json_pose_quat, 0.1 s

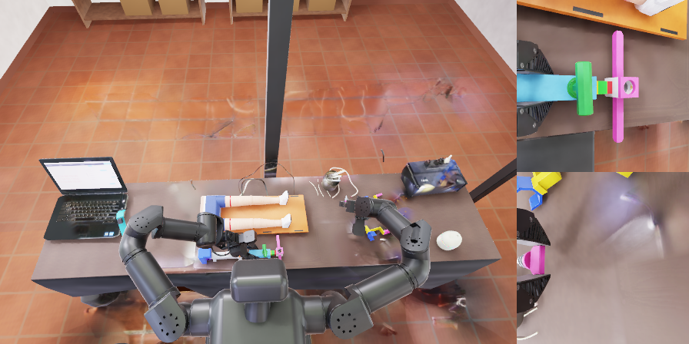R 525 -483 39, 50 -9 -86, 17 99 0, 36. L 295 -3 23, 0 -50 -86, -100 -1 1, 30. Camera -82 -1 1339, 53 -2 -84, -4 -100 0
{"right": {"position": [0.525, -0.483, 0.039], "rotation": [0.260, 0.083, 0.962, -0.023], "gripper": 0.036}, "left": {"position": [0.295, -0.003, 0.023], "rotation": [0.185, 0.687, -0.679, 0.182], "gripper": 0.030}}

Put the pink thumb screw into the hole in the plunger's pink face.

{"right": {"position": [0.523, -0.483, 0.040], "rotation": [0.260, 0.089, 0.961, -0.020], "gripper": 0.024}, "left": {"rotation": [0.185, 0.687, -0.678, 0.183], "gripper": 0.019}}
